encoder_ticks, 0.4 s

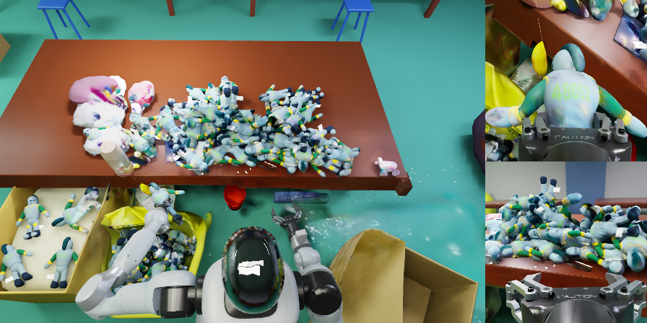R joints -98 75 32 128 13 -13 -4, 408 -189 436, 94 19 -29, 19 -98 -2, 101. L joints 54 -30 0 -98 -106 6 -42, 506 414 283, 63 12 -77, 52 -80 29, 67. Camera -81 33 1673, 51 -3 -86, -4 -100 1
929,2903,2409,3507,2191,1897,1998,101,2667,1711,2049,931,845,2119,1566,67

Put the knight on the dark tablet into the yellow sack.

929,2903,2409,3507,2191,1897,1998,101,2775,1697,2173,1101,845,2063,1797,27
